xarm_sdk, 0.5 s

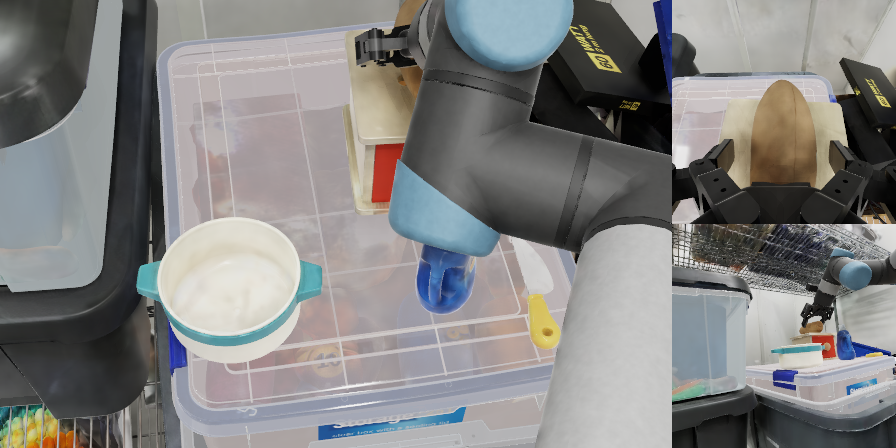R 812 -127 405, 68 2 -73, 3 -100 0, 85. Camera 152 11 999, 62 -5 -79, -7 -100 0
arm.set_servo_cartesian([812.3, -127.2, 405.1, 179.9, -43.1, 1.8])
arm.set_gripper_position(848)

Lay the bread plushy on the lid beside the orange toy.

arm.set_servo_cartesian([816.4, -128.1, 399.4, 180.1, -42.9, 1.7])
arm.set_gripper_position(431)
